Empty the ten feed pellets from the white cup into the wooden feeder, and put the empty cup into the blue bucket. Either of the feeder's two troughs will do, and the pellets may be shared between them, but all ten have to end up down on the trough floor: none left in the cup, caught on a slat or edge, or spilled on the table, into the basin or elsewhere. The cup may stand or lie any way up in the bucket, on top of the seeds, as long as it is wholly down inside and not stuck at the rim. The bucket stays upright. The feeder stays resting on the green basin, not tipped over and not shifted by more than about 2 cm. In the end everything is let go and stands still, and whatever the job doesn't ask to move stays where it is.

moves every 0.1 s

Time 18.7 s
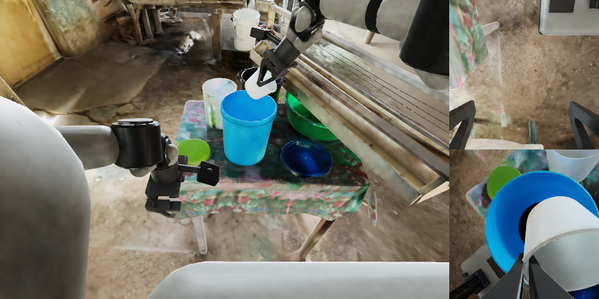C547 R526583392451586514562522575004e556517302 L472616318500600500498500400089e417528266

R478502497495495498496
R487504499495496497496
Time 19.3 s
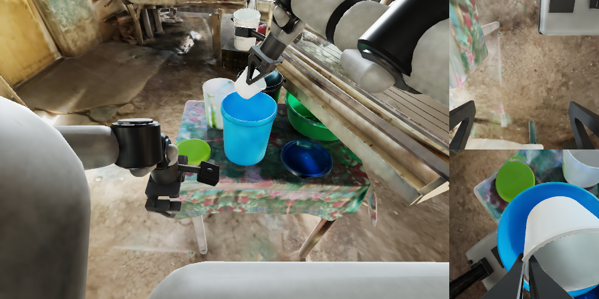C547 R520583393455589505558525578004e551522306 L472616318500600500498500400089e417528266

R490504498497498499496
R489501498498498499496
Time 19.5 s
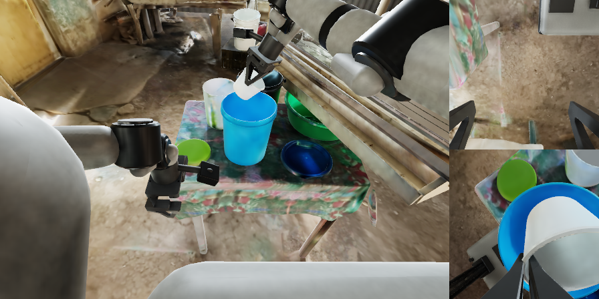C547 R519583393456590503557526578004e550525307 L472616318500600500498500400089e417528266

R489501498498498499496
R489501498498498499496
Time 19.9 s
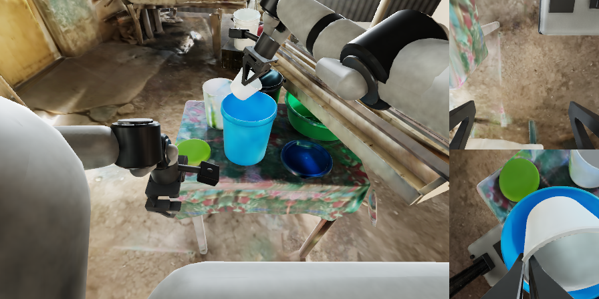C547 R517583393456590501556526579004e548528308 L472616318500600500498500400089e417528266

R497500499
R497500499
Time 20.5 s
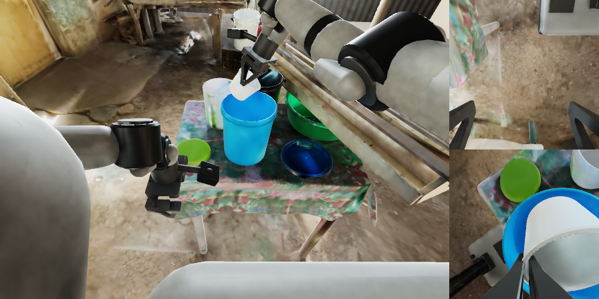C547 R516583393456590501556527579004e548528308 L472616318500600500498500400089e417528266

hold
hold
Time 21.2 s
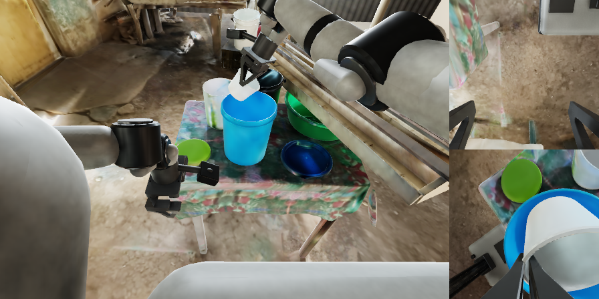C547 R516583393456590500556527579004e548528308 L472616318500600500498500400089e417528266

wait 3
R503510501499500500496
R506520502
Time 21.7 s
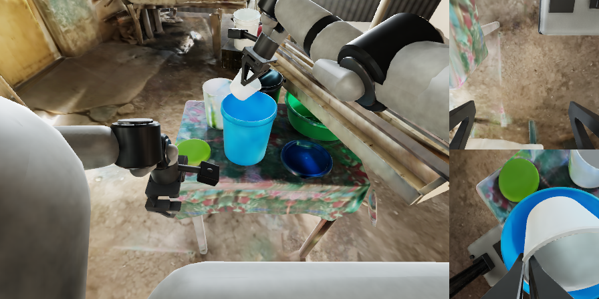C547 R517585393457590501557526578004e548530308 L472616318500600500498500400089e417528266

R504534501
R502540500498498500496
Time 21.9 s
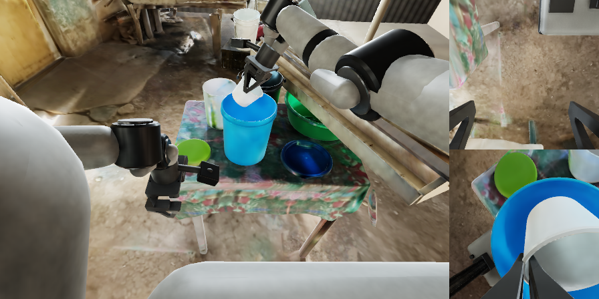C547 R519591394457590500557527577004e548534308 L472616318500600500498500400089e417528266

R499527501
R493526498499497501496
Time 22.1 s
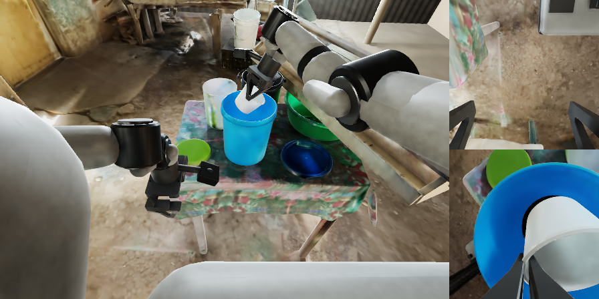C547 R521597394458591499558527577004e548539309 L472616318500600500498500400089e417528266

R490530498500497502496
R493525499
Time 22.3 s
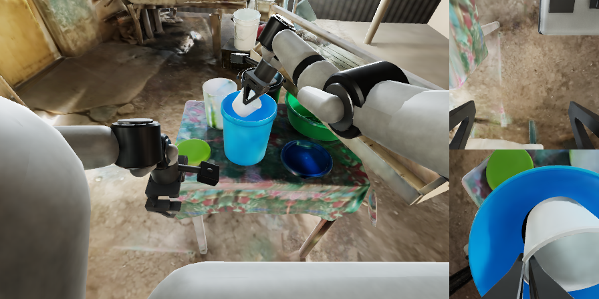C547 R519602394457590499556528578004e547542309 L472616318500600500498500400089e417528266

R497531498
R496533500
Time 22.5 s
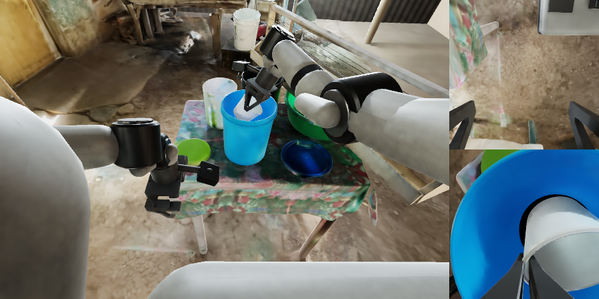C546 R517609397457590499557528577004e543548311 L469618321500600500498500400089e413530269

R492528500e488525498
R494532499e489527498 L499503501
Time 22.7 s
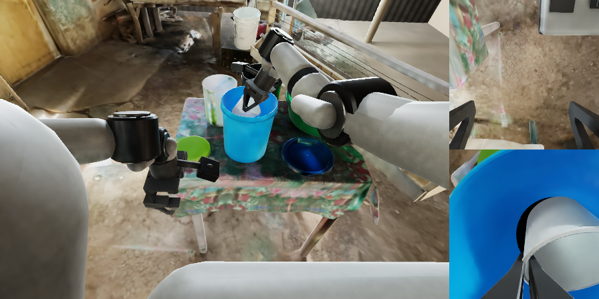C546 R518609395456590500556528578004e544547310 L471614319500600500498500400089e415527266

R497532500e490529498
R495530499
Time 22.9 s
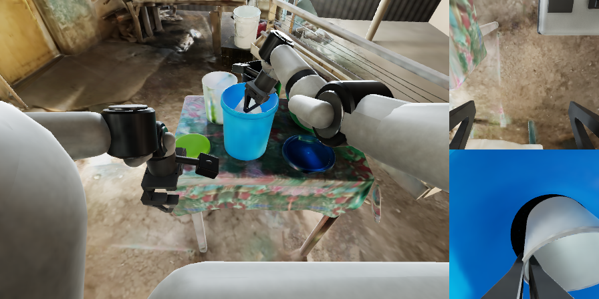C546 R515614401457590500556527578004e540551315 L468613324500600500499500400089e412529270

R493529498
R495521499
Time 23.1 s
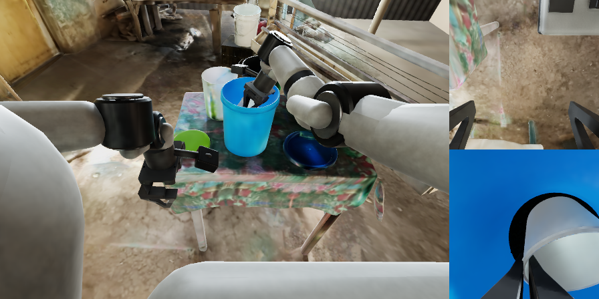C546 R518611398457590499555528578004e543548312 L472607321500600500499500400089e416523265

R496516500e493515499 Le500505496
R496508500500499500518 L501496499
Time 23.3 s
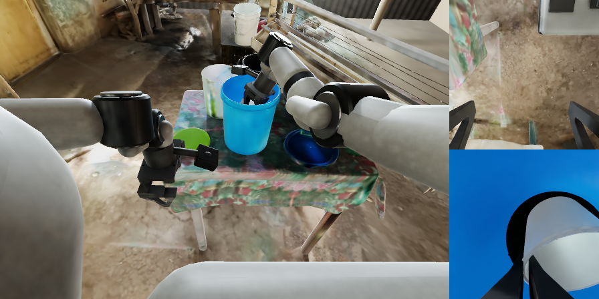C546 R515610395457590499556528578005e541547310 L469604319500600500499500400089e414521263

R496503500500499500518 L501494499
R495500501500498501515 L500495499
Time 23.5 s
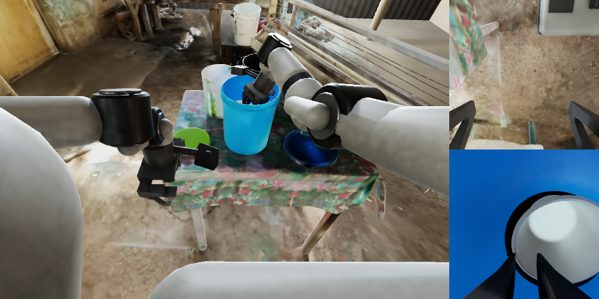C546 R515610395457590499556528578019e540548310 L469603319500600500499500400089e414521262

R496501500 L500497500
R497503500e497500499 Le500500501
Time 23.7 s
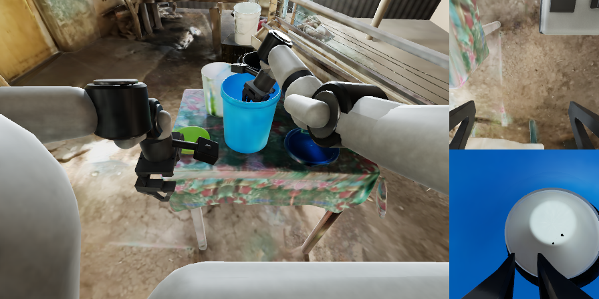C546 R515608398456590498555529579020e540546313 L469599322500600500500500400089e414518264

R497501500e497497499 L500503499e500498503
R497499500 L499500502
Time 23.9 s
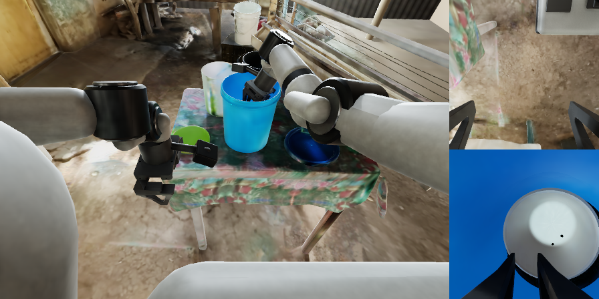C546 R515607398456590498555529579020e540545313 L469600321500600499500499400089e414518263

R497488500 L501498503
R499477500
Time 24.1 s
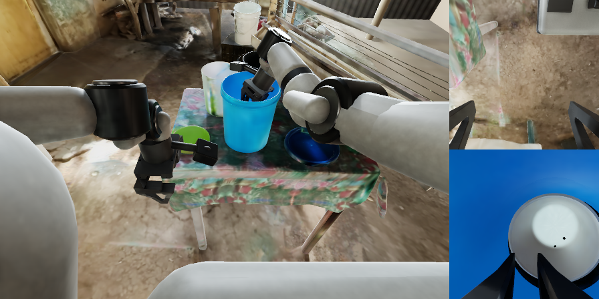C546 R514605398456590497554529579020e539543313 L469599321500600500500500400089e415517264

R502458501
R503446501
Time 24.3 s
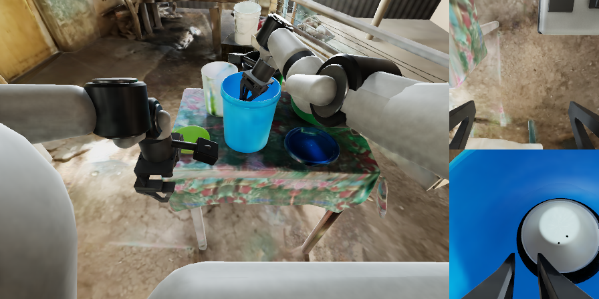C546 R513597398456590497553529580020e539536313 L469599322500600500500500400089e415517264

R505439503e502458498 L500502500
R502440501e502471498 L499502500
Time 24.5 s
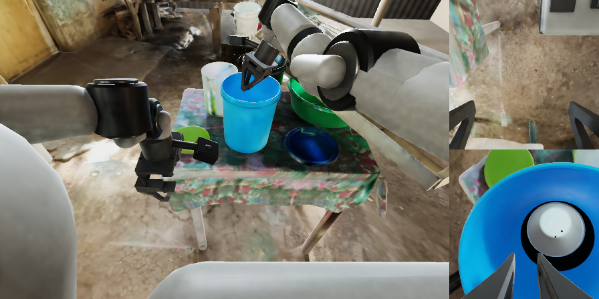C546 R513586398456590498553528580020e539529313 L469599322500600501500501400089e415517264

R503442499500501500540
R505438502501502500540
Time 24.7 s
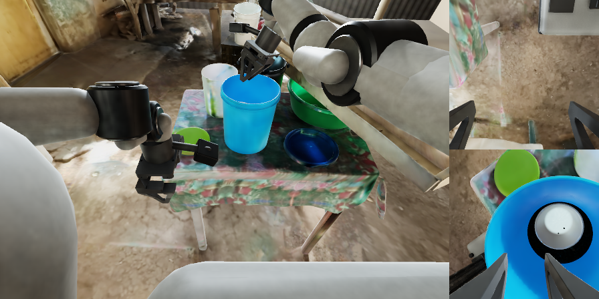C546 R514576398456590498554527580044e539526312 L469600322500600500500500400089e415518264

R504459502500501500540
R502483500498501500526
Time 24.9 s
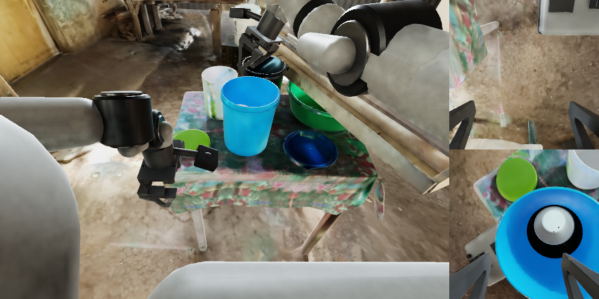C546 R514572396457590501554525580069e539524309 L469605319500600500500500400089e414520263

R503499498497501500515 L500497500
R502500498497501501505 L500498500e498502500
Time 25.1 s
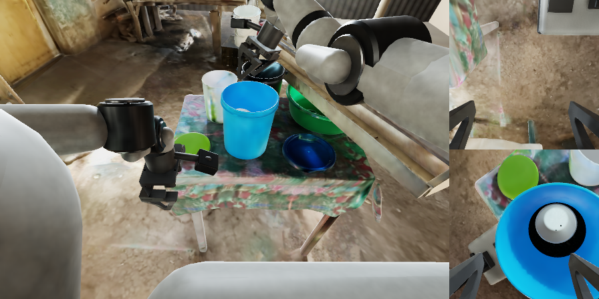C547 R517579397456590499555527579078e542529311 L471609322500600500499500400089e416524266

R501497499 L500503500e498508499
R501498499 L501506496
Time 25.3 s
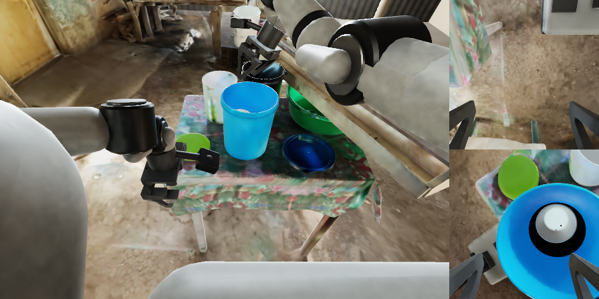C547 R517579397456590499555527579078e542530311 L472610322500600501498501400089e415526267

L499505496
hold
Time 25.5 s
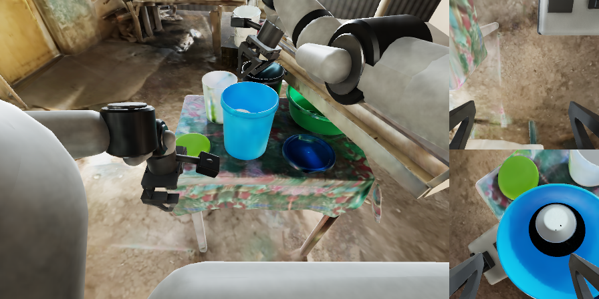C547 R517579397456590499555527579078e542529311 L472611321501600499498499400089e415526266

L499499503
L500499502
